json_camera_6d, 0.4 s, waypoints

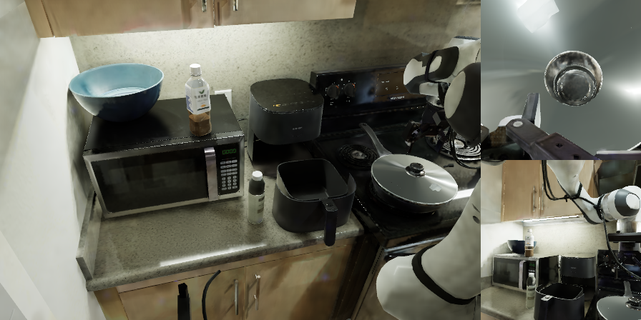R 567 -26 1010, -1 81 58, -100 1 -3, 88. Camera 770, 0 -81 -59
{"arm": {"position": [0.567, -0.026, 1.010], "rotation": [0.027, 0.585, -0.811, -1.000, 0.011, -0.026], "gripper": 0.088}}

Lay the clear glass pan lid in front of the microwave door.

{"arm": {"position": [0.579, 0.025, 1.068], "rotation": [0.020, 0.596, -0.803, -1.000, 0.011, -0.017], "gripper": 0.088}}
